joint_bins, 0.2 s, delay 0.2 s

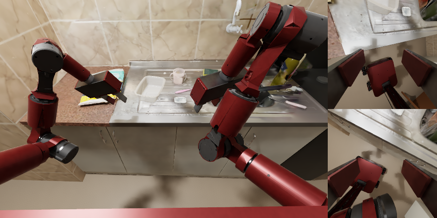R joints 165 -123 -76 -98 -47 149 -45, 464 -154 242, 25 12 -96, 42 -91 0, 71. L joints -138 -92 118 -111 -42 120 -48, 569 196 180, 24 -43 -87, -24 -90 38, 62. Torso joints 561. Base. Head 0 45. Camera 96 -2 586, 71 0 -70, -1 -100 0

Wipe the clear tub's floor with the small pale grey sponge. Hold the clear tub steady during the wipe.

128 128 128 128 128 128 128 198 128 128 128 128 128 128 128 169 128 135 131 128 128 128
